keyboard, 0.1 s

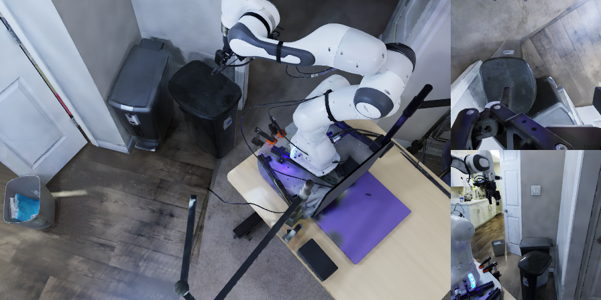R 16 1088 908, -3 100 6, -74 2 -67, 88. Camera 1510, -1 89 45, 100 1 0

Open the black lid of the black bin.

> a16 f23 w8 i2 q1 l1
